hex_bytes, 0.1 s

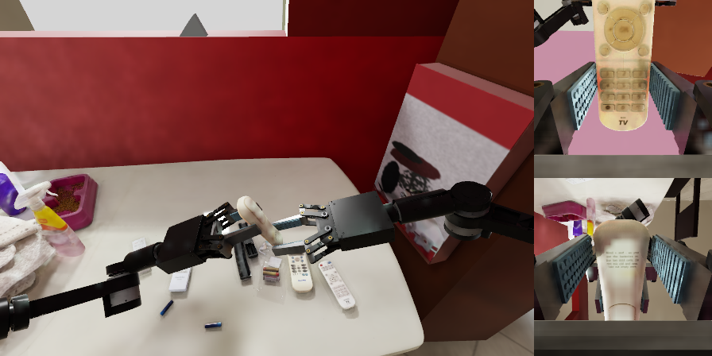R 23 417 318, -95 32 -1, 1 0 -100, 50. L -28 363 317, 89 -46 0, 0 0 100, 43. Base. Camera 730, 0 64 77, 100 0 0

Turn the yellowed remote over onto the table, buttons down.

800800800800800800E61800800800800800800FFF800800800
